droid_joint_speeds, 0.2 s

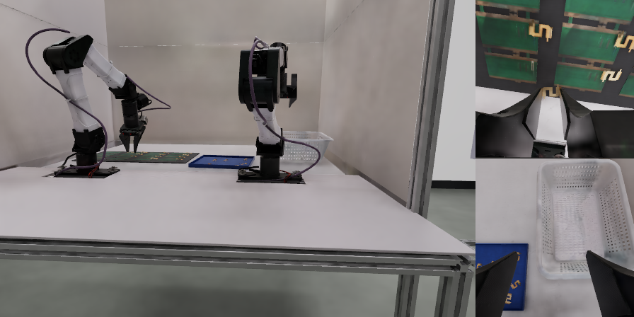R joints -11 34 47 -38 -6 -2, 233 -332 236, 90 -7 -43, -8 -100 0, 94. L joints -17 75 44 -40 -12 -21, 234 257 50, 35 10 -93, 11 -99 -7, 27. Camera -890 -273 226, 98 8 -18, 8 -100 0

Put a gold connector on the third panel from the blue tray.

[0.00, 0.00, 0.00, 0.00, 0.00, 0.00, 0.01, 0.23, 0.03, -0.06, 0.10, 0.11, 0.30, 0.79]
